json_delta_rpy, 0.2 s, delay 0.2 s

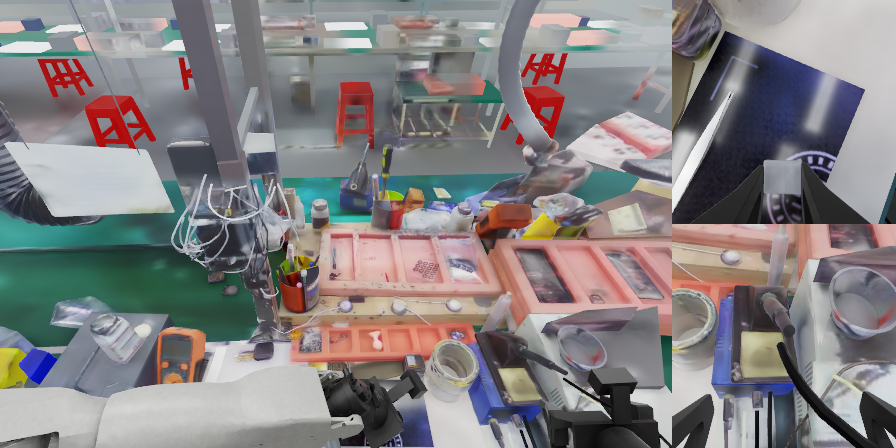R 360 -319 221, 79 -9 -61, 0 -99 14, 89. L 395 -47 53, 18 -46 -87, -91 -40 3, 23. Base. Camera 158 60 789, 74 1 -67, 1 -100 0

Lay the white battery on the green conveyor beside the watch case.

{"left": {"position": {"x": -2.0, "y": 1.1, "z": -2.0}, "rotation": {"roll": 0.3, "pitch": 0.3, "yaw": 0.0}, "grip": 0.17}}
